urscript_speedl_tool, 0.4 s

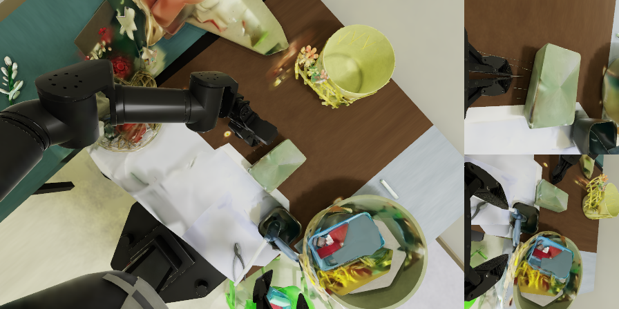R 140 642 -286, 34 82 46, 78 3 -63, 92. L 84 822 100, 36 88 -31, -65 0 -76, 1. Camera 840, 0 100 7, 100 0 0

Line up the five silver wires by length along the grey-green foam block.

speedl(in_tool([0.000, 0.000, 0.000, 0.00, 0.00, 0.00]), a=5) # right
rq_move(0) # right
speedl(in_tool([0.001, -0.001, 0.000, 0.00, 0.00, 0.00]), a=5) # left
rq_move(255) # left
